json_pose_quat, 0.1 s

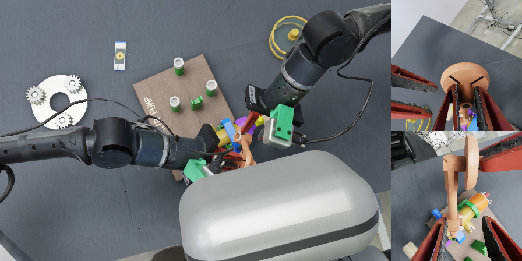R 275 -67 245, -36 52 -77, 48 82 33, 29. L 230 -13 252, -29 -81 -50, -58 57 -59, 14. Camera 166 75 1037, 17 -5 -98, -26 -96 0
{"right": {"position": [0.275, -0.067, 0.245], "rotation": [0.247, -0.197, -0.920, -0.231], "gripper": 0.029}, "left": {"position": [0.230, -0.013, 0.252], "rotation": [0.277, 0.206, -0.842, 0.416], "gripper": 0.014}}

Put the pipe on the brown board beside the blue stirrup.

{"right": {"position": [0.274, -0.070, 0.245], "rotation": [0.250, -0.195, -0.920, -0.229], "gripper": 0.030}, "left": {"rotation": [0.276, 0.206, -0.841, 0.417], "gripper": 0.000}}
